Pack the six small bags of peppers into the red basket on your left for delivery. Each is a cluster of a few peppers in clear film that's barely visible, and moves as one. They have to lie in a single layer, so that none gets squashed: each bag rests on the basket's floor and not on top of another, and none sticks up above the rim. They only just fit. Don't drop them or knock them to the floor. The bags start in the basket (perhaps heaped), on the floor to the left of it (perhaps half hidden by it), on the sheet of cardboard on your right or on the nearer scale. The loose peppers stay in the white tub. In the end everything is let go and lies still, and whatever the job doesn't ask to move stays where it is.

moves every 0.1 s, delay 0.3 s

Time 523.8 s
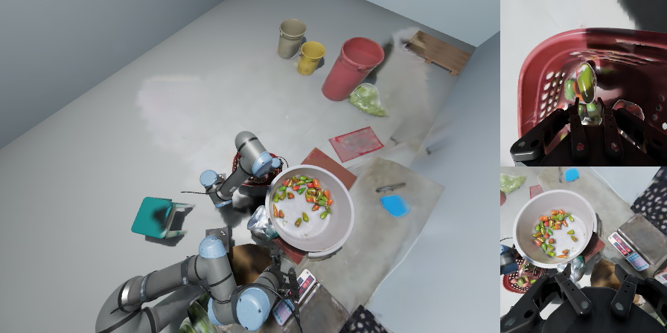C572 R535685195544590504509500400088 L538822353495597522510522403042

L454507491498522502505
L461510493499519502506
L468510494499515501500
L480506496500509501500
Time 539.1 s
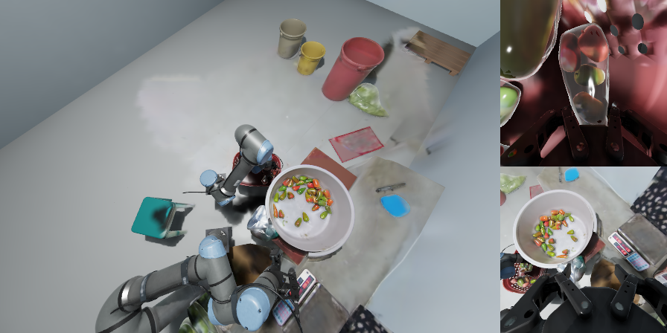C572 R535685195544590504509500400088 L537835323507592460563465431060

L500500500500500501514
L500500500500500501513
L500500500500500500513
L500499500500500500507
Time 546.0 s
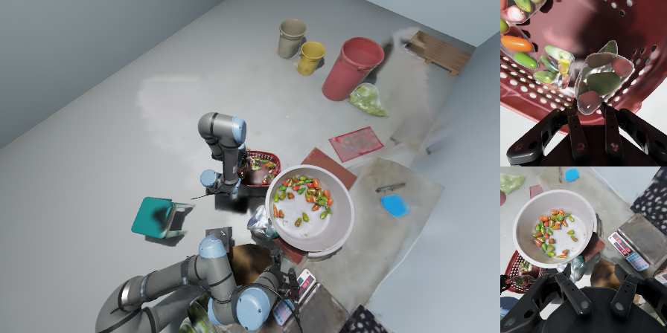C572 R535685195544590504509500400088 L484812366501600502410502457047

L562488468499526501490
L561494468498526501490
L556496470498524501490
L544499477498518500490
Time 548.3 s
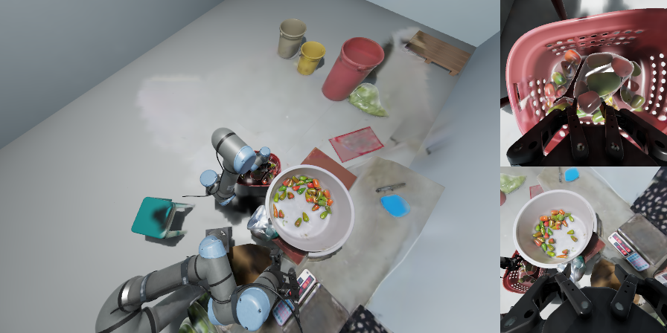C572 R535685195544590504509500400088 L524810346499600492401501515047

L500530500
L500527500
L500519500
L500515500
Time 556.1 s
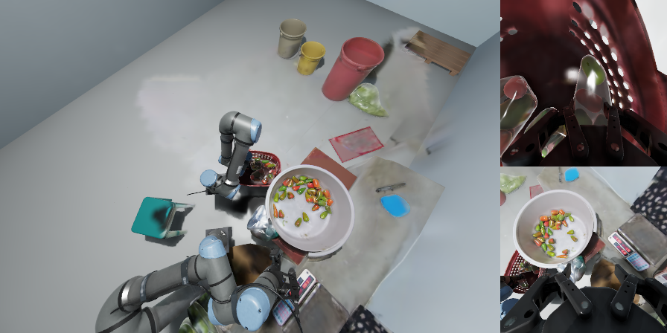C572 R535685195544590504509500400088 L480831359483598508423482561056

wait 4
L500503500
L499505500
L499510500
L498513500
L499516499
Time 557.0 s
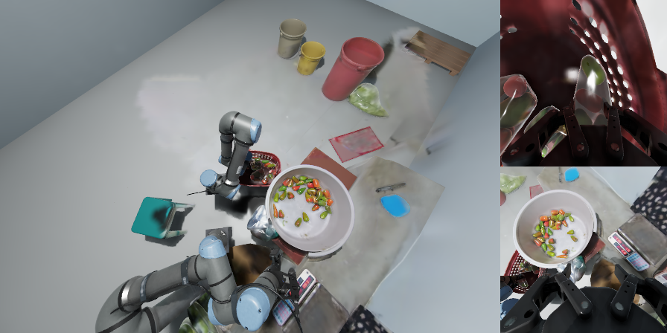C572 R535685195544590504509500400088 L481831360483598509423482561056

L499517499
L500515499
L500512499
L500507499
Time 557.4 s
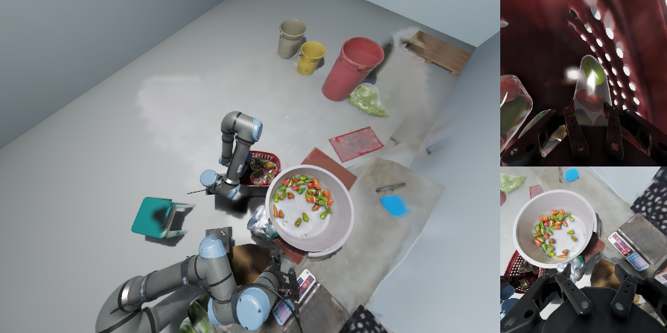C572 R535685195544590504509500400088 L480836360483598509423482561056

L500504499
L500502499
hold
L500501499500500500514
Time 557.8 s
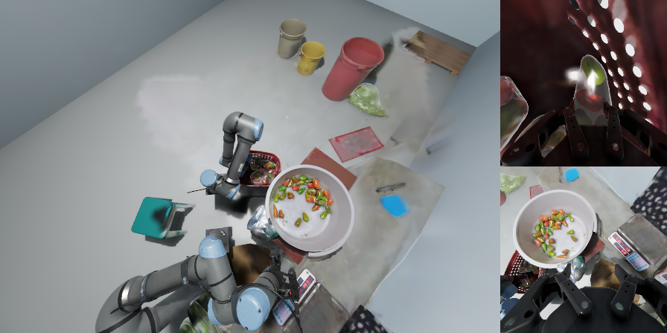C572 R535685195544590504509500400088 L480839360483598509423482561056

L500500499500500500513
L500500500500500500513
L500500499500500500507
hold
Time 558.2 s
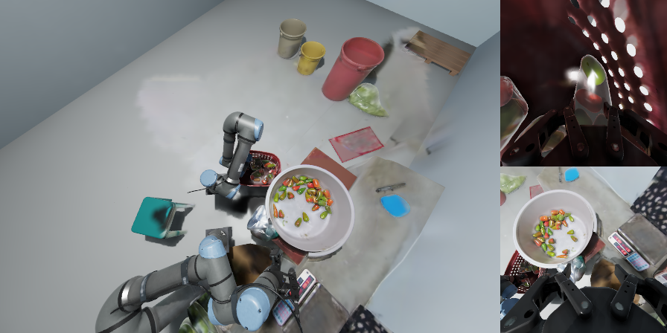C572 R535685195544590504509500400088 L480839360483598509423482561059

hold
hold
hold
L500498500
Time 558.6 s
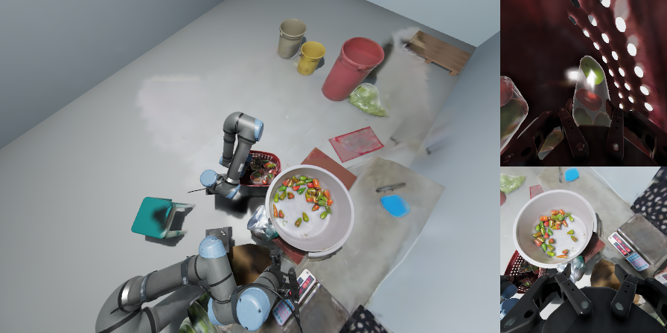C572 R535685195544590504509500400088 L480839360483598509423482561069

L501495500
L502486500
L504478500500499500500
L505464502500494498494
L506455505501489497494
L504444514501482496488
L503440522501477495494
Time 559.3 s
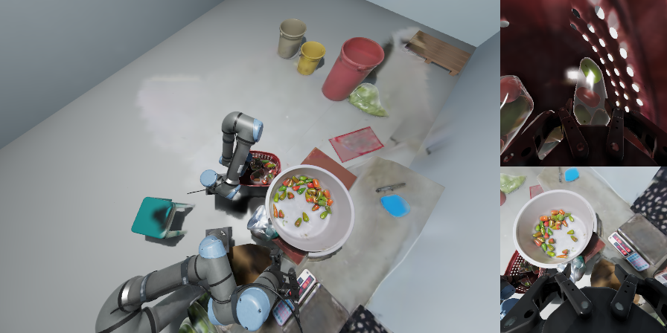C572 R535685195544590504509500400088 L481832359483598508422482560068

L497443535501470493489
L494450545501466491494
L485468555499462490494
L481480561498461490500
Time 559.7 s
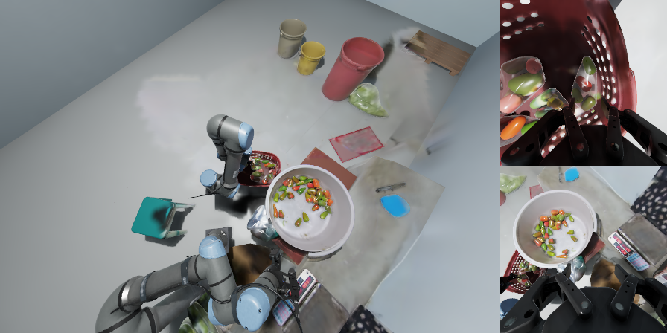C572 R535685195544590504509500400088 L482815364487599505410486541056

L475505561497461491500
L473518560497461491500
L473540553496462492500
L474548549496462493500
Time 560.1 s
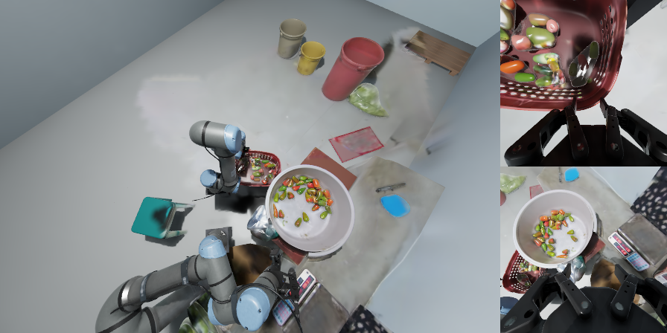C572 R535685195544590504509500400088 L477804383498600500400498495051

L478562539495464495500
L479567534494465495500
L484573527494467496500
L486574524494468496500
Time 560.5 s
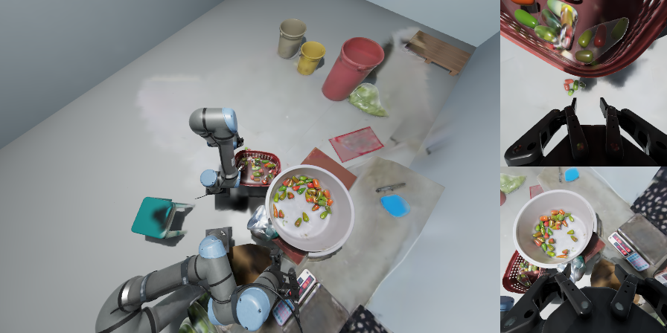C572 R535685195544590504509500400088 L468818402508600496414505450051

L491575518494472497500
L494574515494475497500
L498566510495481498500
L500560507497484499500
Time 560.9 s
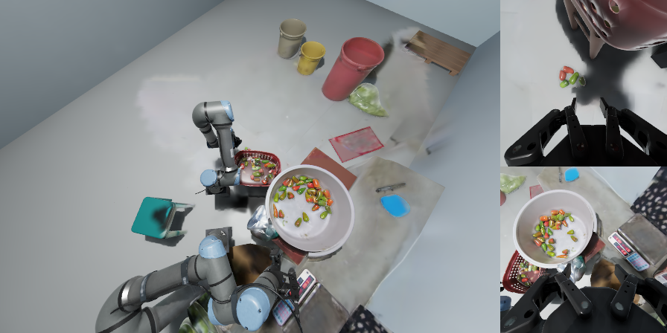C572 R535685195544590504509500400088 L462844411516599494442504419051

L502546504498490500500
L503537502499494500500
L503521501
L502514500
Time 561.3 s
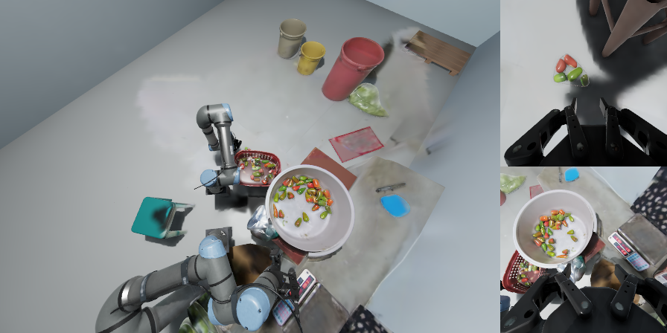C572 R535685195544590504509500400088 L461868414520598492463500407051

L501505500
L501502501
hold
hold
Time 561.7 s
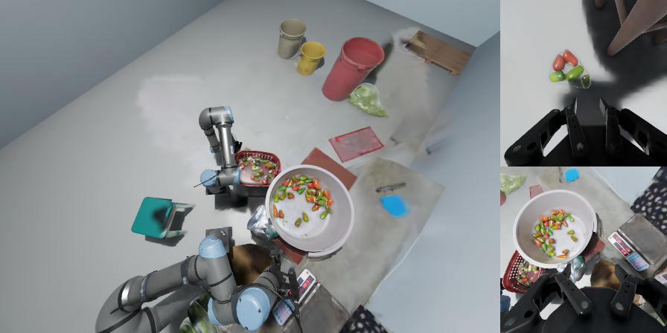C572 R535685195544590504509500400088 L462876414520598492466499406051

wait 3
L501502501500499500500
L502504501
L504510501499498501500
L506515500
L506521498
L505523496
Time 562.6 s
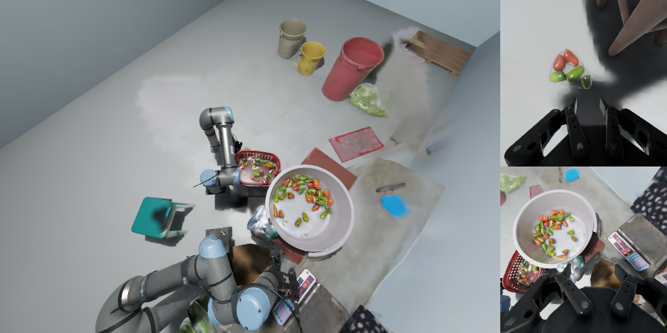C572 R535685195544590504509500400088 L463877415520598492467499406051

L504525497
L505525497
L505525498
L505525497
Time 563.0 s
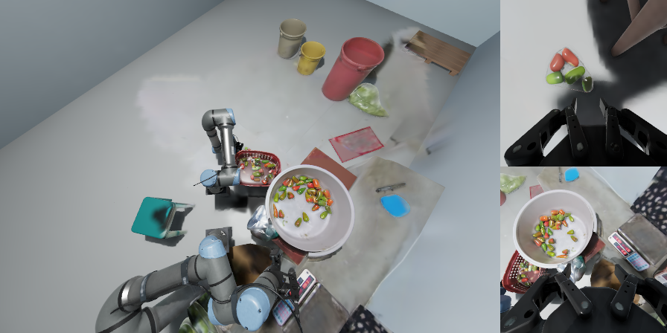C572 R535685195544590504509500400088 L465884414519598492468498405051

L504524497
L505524497
L505523497
L505523498
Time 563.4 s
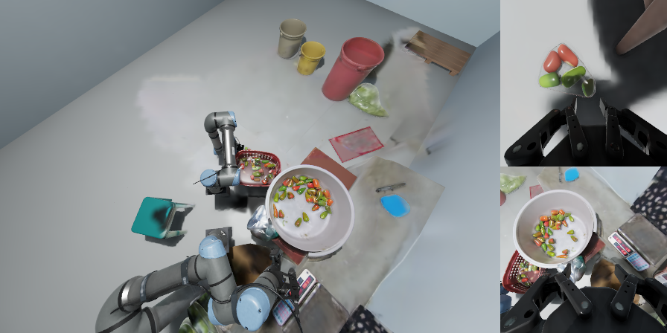C572 R535685195544590504509500400088 L467894413519598492468498405051

L503519497
L503515498
L502509498
L501506499
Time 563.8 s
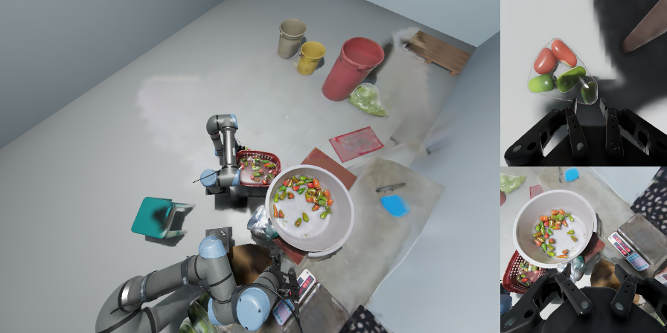C572 R535685195544590504509500400088 L468901413519598492468498405051

L500503499
hold
L500501500500500500460
L500500500500500500460
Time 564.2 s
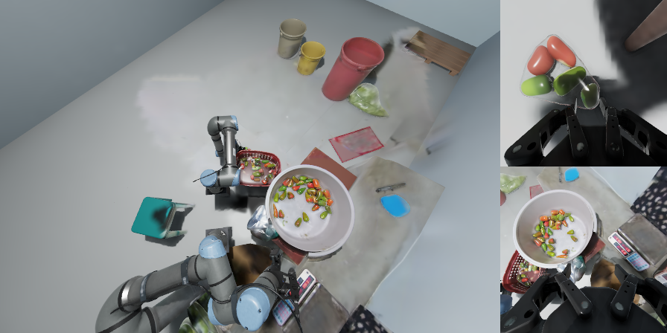C572 R535685195544590504509500400088 L469904412519598492468498405051

L500500500500500500460
L500500499500500500469
L500500499500500500475
L500500499500500500475
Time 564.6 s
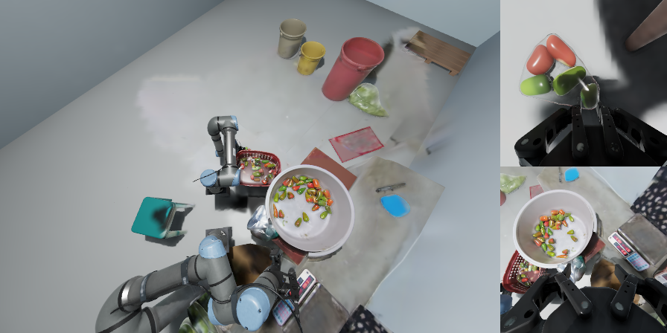C572 R535685195544590504509500400088 L469904413519598492468498405029

L500500499500500500475
hold
L499498500
L499496500
L498491501
L497486504
L496483504
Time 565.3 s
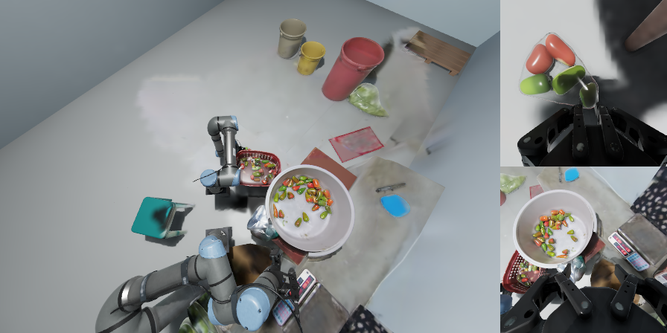C572 R535685195544590504509500400088 L469904412519598491468498405025

L496483504
L497487503
L497490504
L498495503
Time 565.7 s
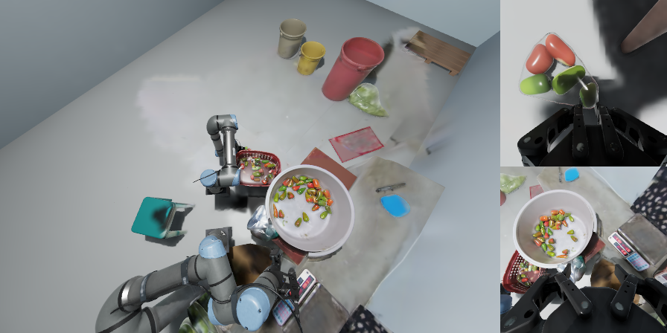C572 R535685195544590504509500400088 L468900412519598492468498405025

L498497503
L499499502
L499499502
L499499502
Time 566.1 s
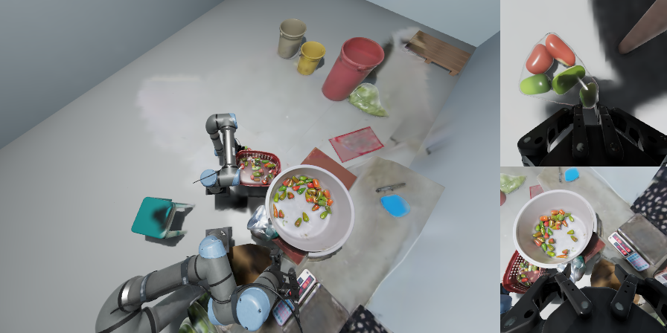C572 R535685195544590504509500400088 L468897412519598492468498405025

L500499502
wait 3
L500497500
L499495500
L497486501
L496479501
L494464503500502500490
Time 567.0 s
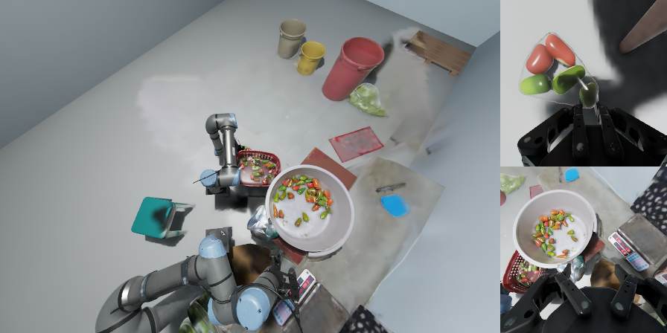C572 R535685195544590504509500400088 L467896413519598492468499405025

L493455503500503500490
L492441506501506500490
L492434507501508500490
L495426510502512499490
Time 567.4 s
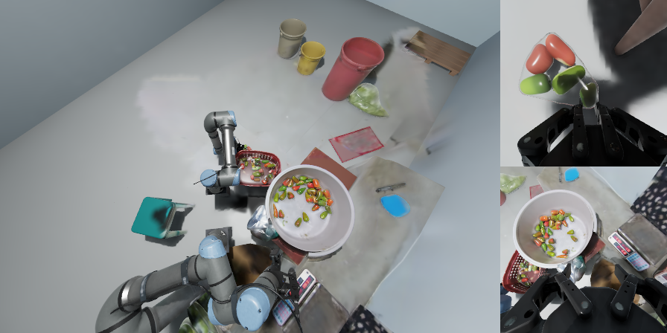C572 R535685195544590504509500400088 L466887414519598492467499406025

L497424511502514499490
L502422512502519499490
L506422513503522499490
L513423512503527498490
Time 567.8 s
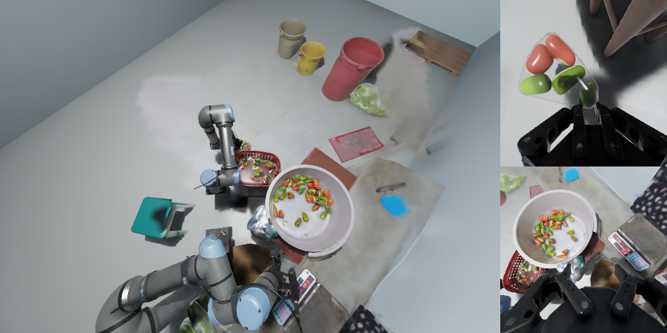C572 R535685195544590504509500400088 L464863417519598491456500410025

L517425511504529498490
L522426505504533498490
L524427502505535499490
L527430491505538500490
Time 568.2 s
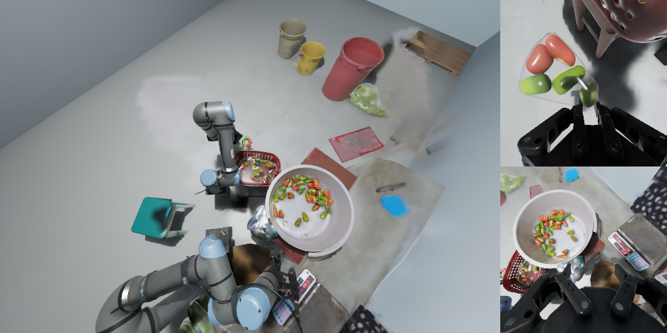C572 R535685195544590504509500400088 L467831422518598489429505430025

L528434483505539500490
L528441468504540500490
L527447458503540501490
L525457445502540502490
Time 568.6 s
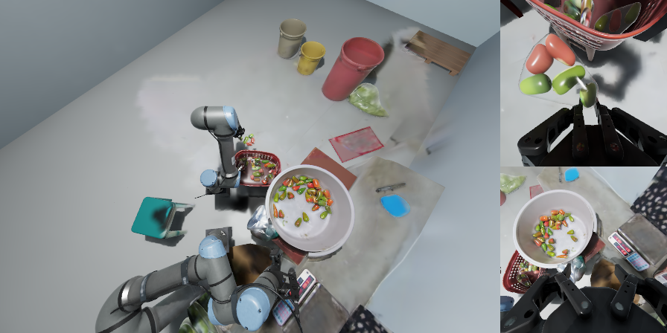C572 R535685195544590504509500400088 L475809421514598488407508463025

L523465439502540502490
L520478432501540502490
L519487430501540502490
L516501429500540503490
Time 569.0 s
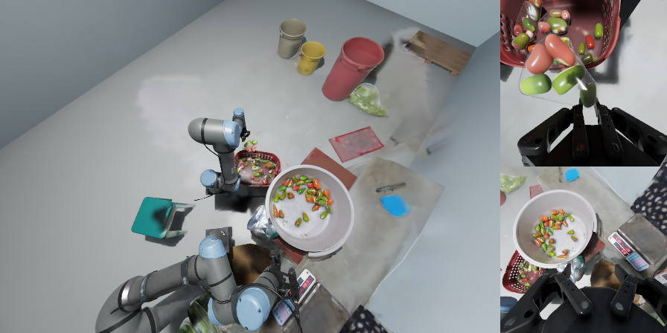C572 R535685195544590504509500400088 L485789403505599487402507519025

L514510429500540504490
L511523433499540505490
L510531436499539506490
L508537445498535506490
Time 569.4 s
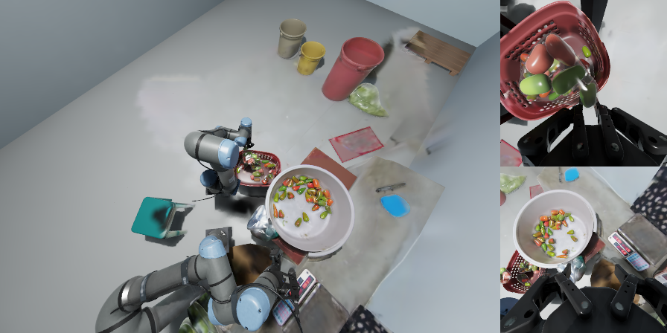C572 R535685195544590504509500400088 L491786381496599487420505559025

L506538451498532506490
L504533465498525505490
L502528472498520504490
L501519484498512503490
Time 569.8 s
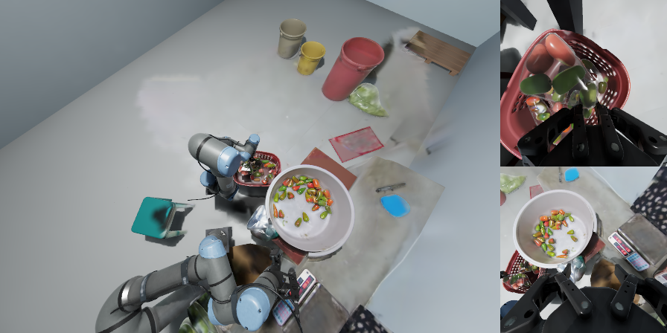C572 R535685195544590504509500400088 L495797360484598491455501589025

L500514489498508502490
L499506496499503501490
L500503499
hold
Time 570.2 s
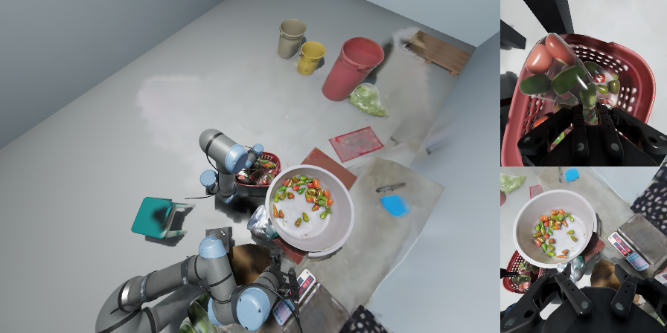C572 R535685195544590504509500400088 L496806350477597493478502597025

hold
L500504499
L501507499501501499490
L501516499502501499490
L501522498502502499490
L500530498
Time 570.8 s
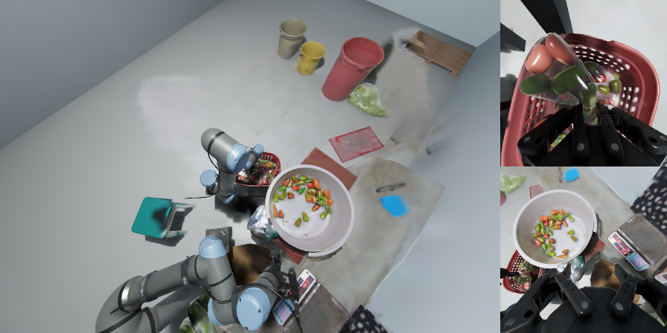C572 R535685195544590504509500400088 L496807350477597493479502598025

L499534498
L499537498
L499537499
L500535500
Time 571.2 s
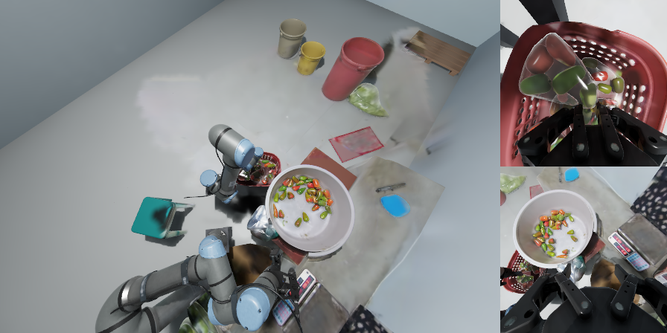C572 R535685195544590504509500400088 L497815350479598496480500598025

L499534500
L499529499
L499526499
L500519500
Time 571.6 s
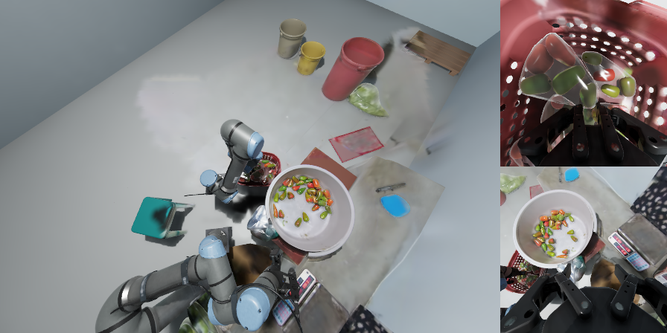C572 R535685195544590504509500400088 L497828350478598496480500598025

L500515500
L500509500
L499506499
L500503499
